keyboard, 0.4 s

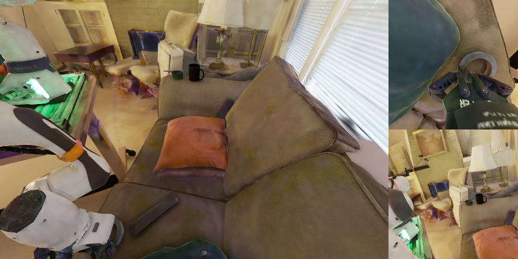R -282 631 90, 10 99 -2, -73 9 68, 17. Camera 685, 1 68 74, 100 -1 0

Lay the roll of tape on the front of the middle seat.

> f11 x17
